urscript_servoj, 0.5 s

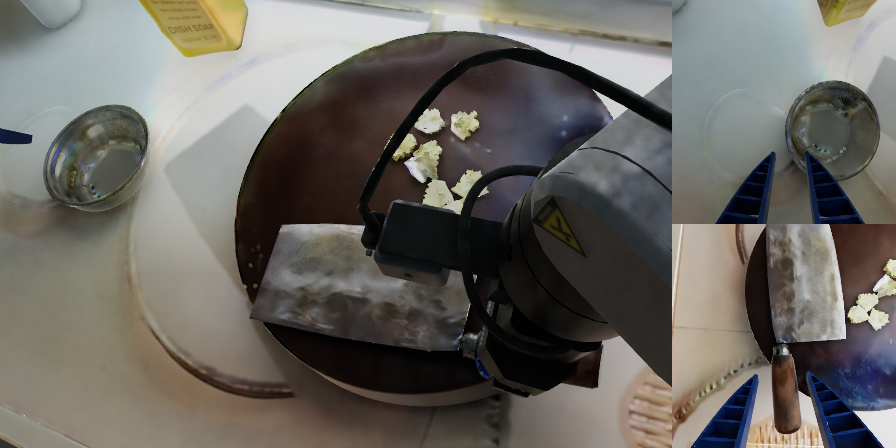R joints -66 -40 44 -100 98 -87 55, 356 3 132, -6 41 -91, 99 17 1, 47. L joints -12 76 5 -52 -84 -73 -56, 370 598 86, 43 -18 -88, 5 -97 22, 29. Camera 204 -140 693, 28 45 -85, 45 -84 -30
servoj([-1.1545, -0.6924, 0.7613, -1.7463, 1.7172, -1.5246, 0.9677]) # right
rq_move(139) # right
servoj([-0.2095, 1.3206, 0.0934, -0.9077, -1.4716, -1.2722, -0.9834]) # left
rq_move(184) # left

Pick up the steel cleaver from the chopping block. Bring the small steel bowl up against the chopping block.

servoj([-1.1683, -0.6516, 0.9373, -1.6777, 1.7581, -1.3544, 0.9674]) # right
servoj([-0.3831, 1.2331, -0.0088, -0.7375, -1.5394, -1.2408, -0.9081]) # left
rq_move(185) # left
